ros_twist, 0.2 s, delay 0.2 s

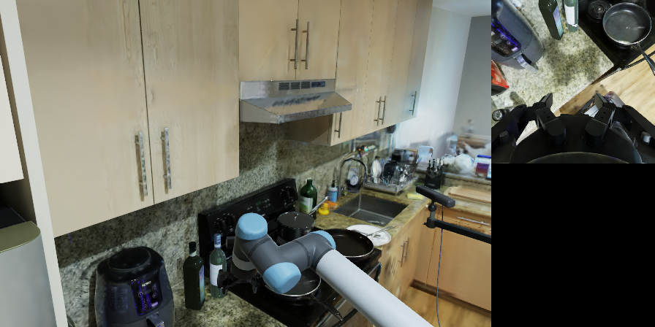R 367 32 380, 34 -21 -92, -61 -79 -5, 78. Camera -217 649 1011, 65 -71 -27, -74 -67 0

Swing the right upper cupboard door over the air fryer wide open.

twist: {linear: {x: 0.067, y: 0.037, z: 0.111}, angular: {x: -0.38, y: -0.61, z: 0.08}}
gripper: {position: 0.078}
